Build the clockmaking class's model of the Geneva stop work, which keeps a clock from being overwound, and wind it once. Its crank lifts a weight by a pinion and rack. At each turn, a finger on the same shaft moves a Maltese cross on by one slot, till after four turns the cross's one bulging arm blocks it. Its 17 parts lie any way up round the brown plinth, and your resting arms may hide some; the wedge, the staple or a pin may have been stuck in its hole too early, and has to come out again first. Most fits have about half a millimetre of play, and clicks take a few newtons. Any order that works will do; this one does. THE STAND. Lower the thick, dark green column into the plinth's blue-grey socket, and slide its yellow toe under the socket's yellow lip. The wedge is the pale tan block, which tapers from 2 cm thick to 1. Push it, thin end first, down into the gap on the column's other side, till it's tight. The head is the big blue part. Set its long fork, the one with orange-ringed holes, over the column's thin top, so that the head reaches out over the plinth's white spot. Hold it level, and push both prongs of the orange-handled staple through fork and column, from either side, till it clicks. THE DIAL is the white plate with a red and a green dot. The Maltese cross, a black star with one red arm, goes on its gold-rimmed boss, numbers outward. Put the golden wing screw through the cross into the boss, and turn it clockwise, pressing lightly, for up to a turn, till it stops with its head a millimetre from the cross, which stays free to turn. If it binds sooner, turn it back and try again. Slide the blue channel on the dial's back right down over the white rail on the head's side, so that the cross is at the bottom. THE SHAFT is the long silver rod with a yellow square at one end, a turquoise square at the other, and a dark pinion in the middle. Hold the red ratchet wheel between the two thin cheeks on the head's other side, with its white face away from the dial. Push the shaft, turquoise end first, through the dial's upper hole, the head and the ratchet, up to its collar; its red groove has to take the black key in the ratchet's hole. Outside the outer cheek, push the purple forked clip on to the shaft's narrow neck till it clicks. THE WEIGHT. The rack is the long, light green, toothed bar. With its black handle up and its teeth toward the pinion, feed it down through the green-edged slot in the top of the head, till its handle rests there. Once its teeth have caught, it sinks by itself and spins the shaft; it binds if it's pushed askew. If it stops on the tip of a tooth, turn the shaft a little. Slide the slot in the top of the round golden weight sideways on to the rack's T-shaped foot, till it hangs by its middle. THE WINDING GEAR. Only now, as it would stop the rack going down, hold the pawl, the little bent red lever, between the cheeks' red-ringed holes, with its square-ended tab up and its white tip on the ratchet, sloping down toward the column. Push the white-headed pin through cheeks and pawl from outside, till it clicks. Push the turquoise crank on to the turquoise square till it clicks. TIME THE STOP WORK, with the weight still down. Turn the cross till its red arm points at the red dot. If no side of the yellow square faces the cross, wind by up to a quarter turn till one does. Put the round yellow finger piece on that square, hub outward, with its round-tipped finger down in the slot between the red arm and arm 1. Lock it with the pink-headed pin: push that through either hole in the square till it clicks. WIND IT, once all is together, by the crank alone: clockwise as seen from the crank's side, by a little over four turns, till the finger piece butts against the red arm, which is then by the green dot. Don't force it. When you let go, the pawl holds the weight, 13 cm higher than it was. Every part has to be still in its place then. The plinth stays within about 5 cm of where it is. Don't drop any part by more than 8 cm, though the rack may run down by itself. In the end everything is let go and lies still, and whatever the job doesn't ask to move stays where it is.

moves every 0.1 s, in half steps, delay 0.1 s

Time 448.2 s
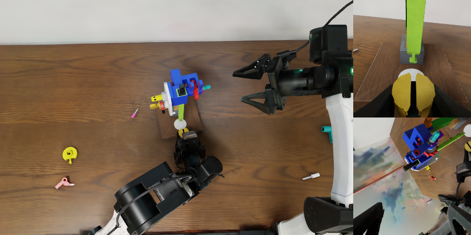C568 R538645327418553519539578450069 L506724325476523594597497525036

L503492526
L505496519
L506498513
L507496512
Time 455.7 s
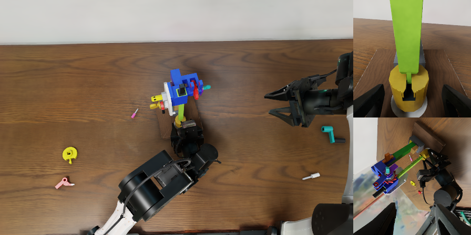C568 R563664323431567526537564433042 L505726334475522594597501526060

R626602449476516471500 L507468440505498496500
R624600443473514473500 L506472435502496493500
R624602440467512475500 L504476435499492493500
R623606436462510479500 L480472447498486488500
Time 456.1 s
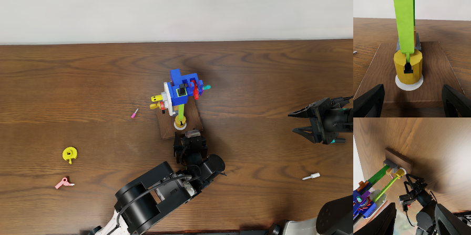C568 R584679316443578525535550421042 L508725324475525594597506524060

R622614434458508483500 L460462460500480482500
R621614430454506488500 L421456482494472477500
R618612427454506491500 L393460492490468475500
R614612428454504494500 L364474501483462470500
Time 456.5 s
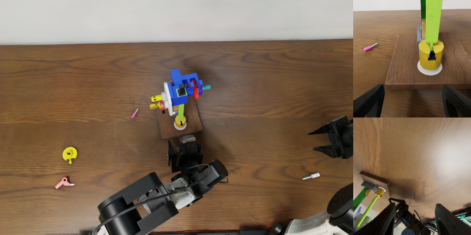C568 R604696308449585512529531409042 L500722317467534588594510532060

R612612429455502495500 L351490501476460471500
R601612438459500495500 L347506490470460470500
R595610446464498494500 L353516481468460467500
R565586460475496492500 L357526467465458464500
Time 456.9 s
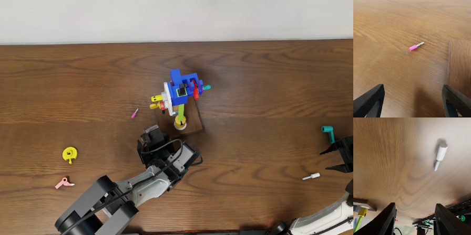C568 R619715298447585495524509403042 L473719317451550571584507553060

R540566470484496493500 L361530456464458462500
R520532481491496495500 L371534443466456455500
R509518482493498498500 L379534434468454451500
R505514483493498501500 L398534426471452446500
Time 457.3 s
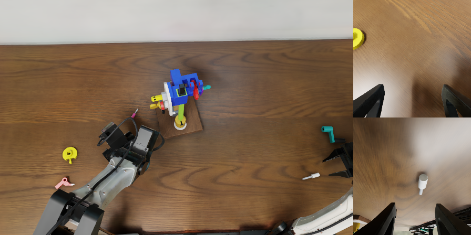C568 R625724295450586489525502403042 L444722308446574539564506577060

R505514483493498501500 L412532424476452445500
R505512483493498501500 L430526428482452443500
R505512483494498499500 L444518435486450442500
R503510487 L457508447494450443500
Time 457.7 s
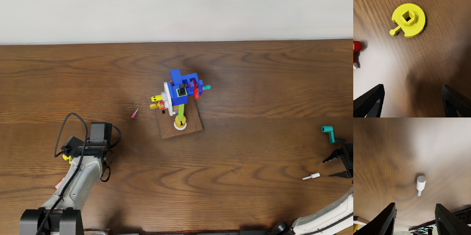C568 R625724295450586488525501403042 L429727295458590513539505592060

R501506492 L461498462503448443500
R499504496 L465494467506448444500
L469492471508446444500
L471494474511446444500
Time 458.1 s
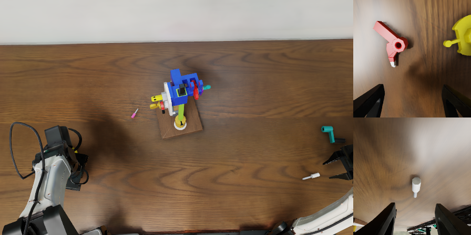C568 R626725293450586486526500403042 L420727285483599499507502600060

L472492479514446447500
L469488484518444449500
L466486489522444451500
L461486490524442454500
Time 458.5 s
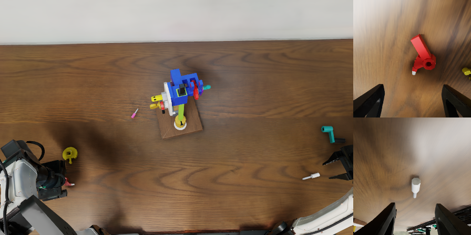C568 R626725293450586486526500403042 L412725278513599503469501595060

L458486493527440454500
L458490496528442459500
L458496499528442462500
L472506507523456471500
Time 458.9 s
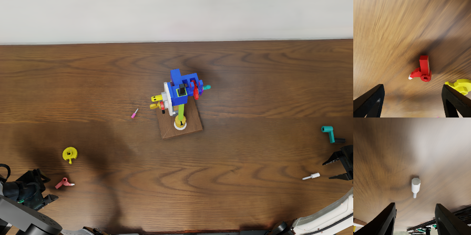C568 R626725293450586486526500403042 L405724274529594519442501582060

L486516514519468479500
L495510517514482489500
L499506511509490492500
L502504506506494495500
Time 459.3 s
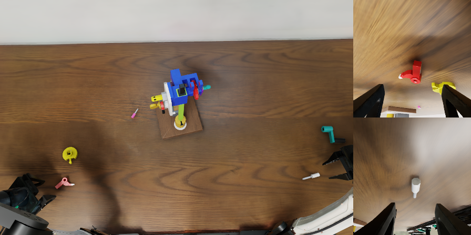C568 R626725293450586486526500403042 L403725275535589531430502572060

L501506504505496496500
L501506504
L501506502
L503506500
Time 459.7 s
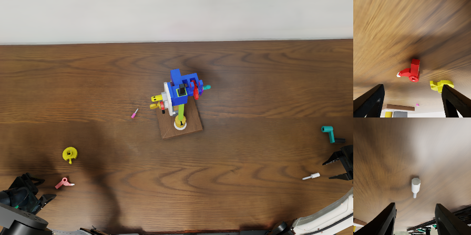C568 R626725293450586486526500403042 L403725275535588533430502571060

L503504500
L504504499
L504504499
L504502499
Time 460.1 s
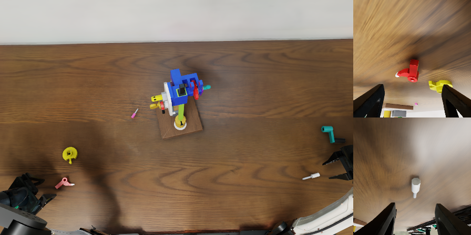C568 R626725293450586486526500403042 L403725275535587534429502570060

hold
hold
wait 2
L503502500502500512500
L504502502502500522500
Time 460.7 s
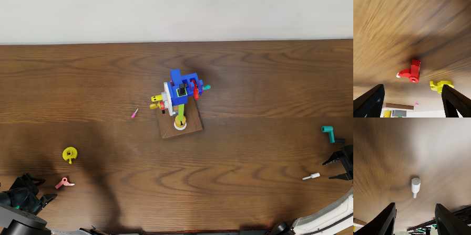C568 R626725293450586486526500403042 L403726275535587534429501570060

L510496502503500529500
L504488502502498534500
L507490502502498534500
L507494499499498534500
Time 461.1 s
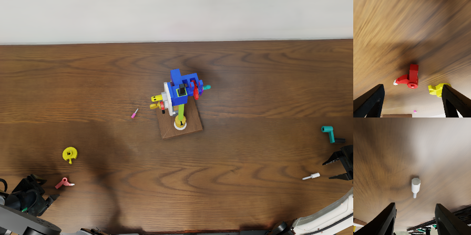C568 R626725293450586486526500403042 L404727276519590538428486568060

L504494499498500523500
L502494499497500513500
L497494500496500508500
L497494500498502507500
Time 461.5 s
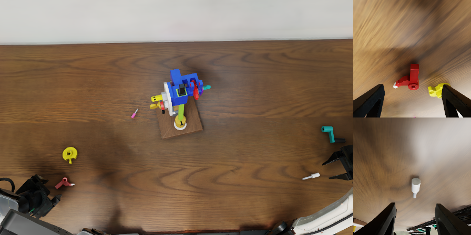C568 R626725293450586486526500403042 L405728276512592538429481568060

L496492501498502507500
L496492501498504507500
L497492503498504507500
L497496500
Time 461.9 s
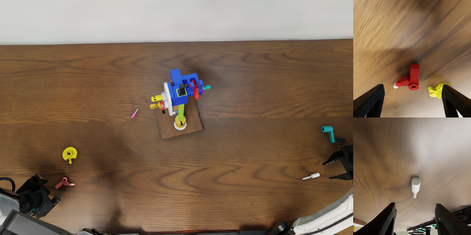C568 R626725293450586486526500403042 L405727276511592538429480568060

L497498500
hold
hold
hold
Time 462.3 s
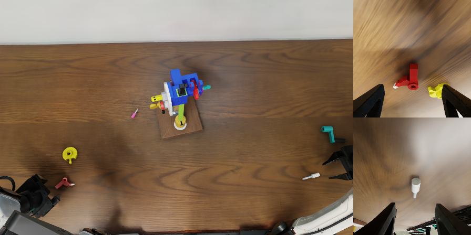C568 R626725293450586486526500403042 L405727275510592537430480568060

L500504503500500500481
L501508504500500500481
L502512506502500499491
L507518505
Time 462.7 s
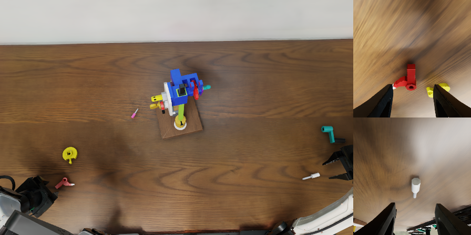C568 R626725293450586486526500403042 L404727276508592538431478569042

L508522504
L511524504498498494500
L513526503496498493500
L513526503496498493500
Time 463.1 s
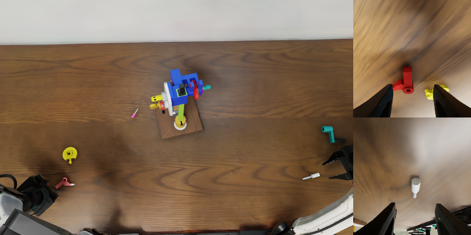C568 R626725293450586486526500403042 L404729278507592538432476569042

L511526501496498493500
L511528501496498493500
L511528501496498493500
L510528500496498493500
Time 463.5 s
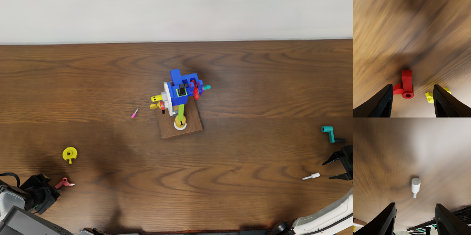C568 R626725293450586486526500403042 L404731279507592538432476569042

L510526500496498493500
L511526501496498493500
L512522498496498493500
L512520495496496493500
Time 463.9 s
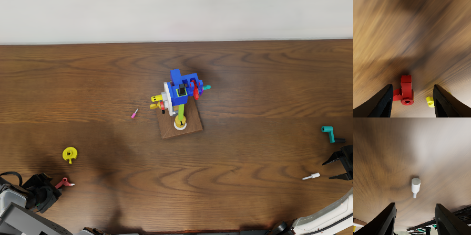C568 R626725293450586486526500403042 L404733280507592538432477569042

L509516495498496494500
L509514495498498494500
L509512495498498494500
L507512496498498494500
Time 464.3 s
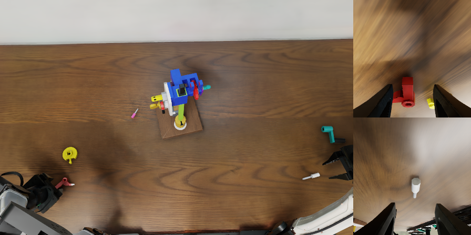C568 R626725293450586486526500403042 L404734279507592538431477569042

L507510496498498494500
L504506499
L504506499
L504506499
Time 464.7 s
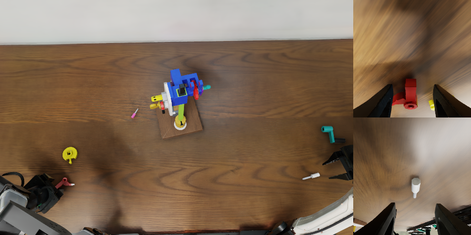C568 R626725293450586486526500403042 L405734279508592538430478568042

L504506499
L504504499
L504504499
L504506499
L504506499
L504504499
L504504499
L504506499
L504504499
L504504499
L504504499
L504504499
L506504501
L506504501
L504504499
L504504499
L504504499
L504504499
L504504499
L506504501
L504504499
L504504499
L504504499
L504504499499502498460
L504504499499502498460
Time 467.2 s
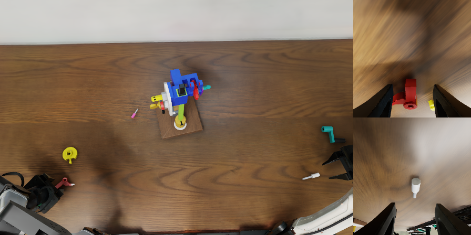C568 R626725293450586486526500403042 L405735279509592537430479568029

L501500502500502500484
L501498502501500502491
L500498500501500502491
L500498500500500500491
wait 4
R499504498
R496508498
R493512498
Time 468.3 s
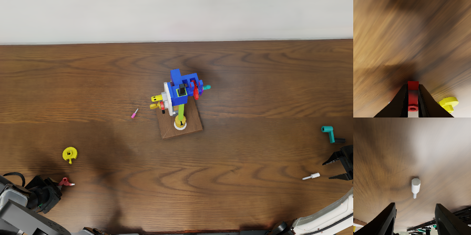C568 R626726293451586486526500403042 L406735279510592537430480568010

R490512498
R490512498
R492510499
R492510499
